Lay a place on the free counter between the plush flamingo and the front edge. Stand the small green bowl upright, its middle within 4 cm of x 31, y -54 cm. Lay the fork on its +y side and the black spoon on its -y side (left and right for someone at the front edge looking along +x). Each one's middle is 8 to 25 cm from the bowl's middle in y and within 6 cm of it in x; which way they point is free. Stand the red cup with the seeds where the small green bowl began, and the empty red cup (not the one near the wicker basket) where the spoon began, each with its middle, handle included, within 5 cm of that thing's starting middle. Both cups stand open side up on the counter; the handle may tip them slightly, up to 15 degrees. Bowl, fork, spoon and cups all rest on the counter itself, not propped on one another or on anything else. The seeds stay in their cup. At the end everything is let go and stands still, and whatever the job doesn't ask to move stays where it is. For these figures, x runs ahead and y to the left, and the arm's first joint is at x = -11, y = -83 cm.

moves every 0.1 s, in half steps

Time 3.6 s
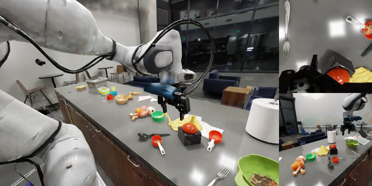C519 R534569367510599504439503579088e426484302

R499508521502504501460
R496516543503510502460
R495528571505516503460
R494534589507518504466
R496538598506520506476
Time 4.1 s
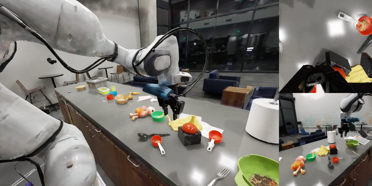C519 R532572375509599505444501583047e429483305

R498538599507522507487
R501534601507522507500
R503530602507522507500
R507518576507518504500
R506518578507518504500
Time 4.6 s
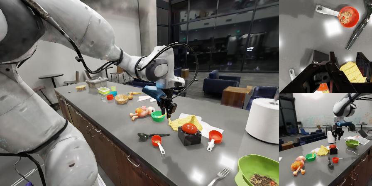C519 R531580390506600508454496589039e437481312

R506520583507520504500
R503526595507522507500
R502520578506516506500
R504522582506516506500
R505524587507518504500
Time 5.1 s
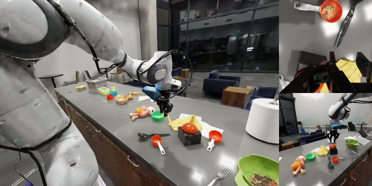C519 R530585403504599510463492593039e443481319

R503526598508522505500
R502520578507516504500
R502522580506516506500
R504524586506518506500
R502526599507522507500
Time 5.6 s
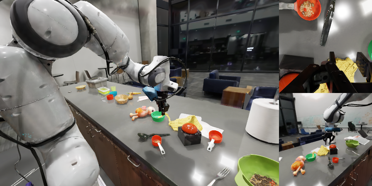C519 R529590416503599513473488596039e450482326

R502520580506516506500
R501524582506518506500
R503526588507520504500
R500528598508522505500
R501522579507516504500
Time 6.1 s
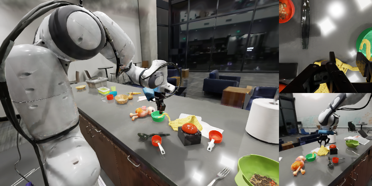C519 R528595430502599516483485597039e456484334

R501522579507516507500
R503520576507516507500
R503518576506516506500
R502518573507516504500
R502514563505514503500
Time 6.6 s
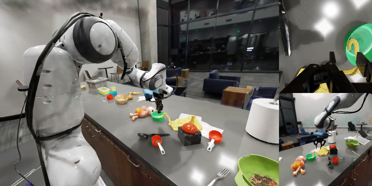C519 R528600441501598518492482598039e461487341

R503512554505512503500
R503508547505510503500
R503504540505508503500
R502502537505508503500
R500502536503508502500
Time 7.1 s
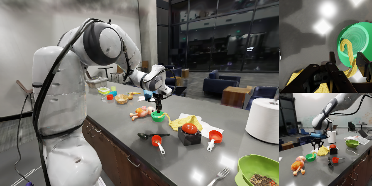C519 R528602446500598520496481598039e464488345

R500502536503508502500
R500502536503506502500
R502502530503506502500
R502500523
R502498518
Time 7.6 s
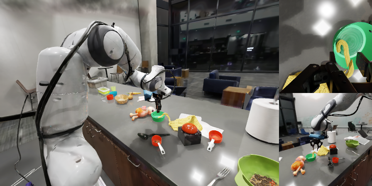C519 R528603449500598520498480598039e465489347

R501496517
R501494517
R501494517
R500496514
R501498510
